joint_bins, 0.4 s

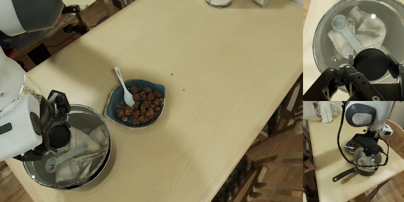R joints -1 27 -19 -109 11 134 -44, 599 -197 171, 0 -1 -100, -34 94 -1, 56. Camera 841 -171 599, -28 36 -89, 78 62 1

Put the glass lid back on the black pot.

128 128 128 128 128 128 128 43
